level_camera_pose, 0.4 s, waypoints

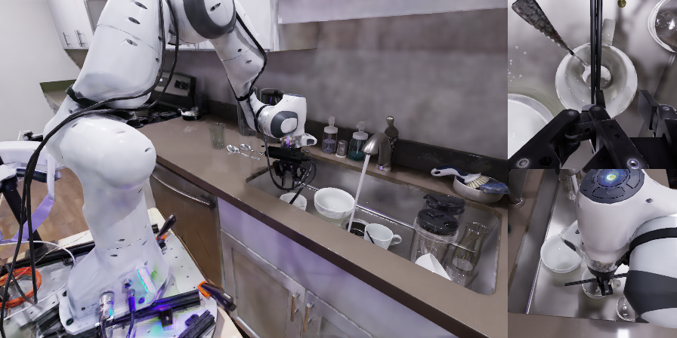R 126 503 833, -2 100 -2, -87 -1 50, 38. Camera 467, -1 46 89, 100 2 0
R532626458498600498413499550038

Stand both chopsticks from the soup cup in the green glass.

R538631460497600495413500550038
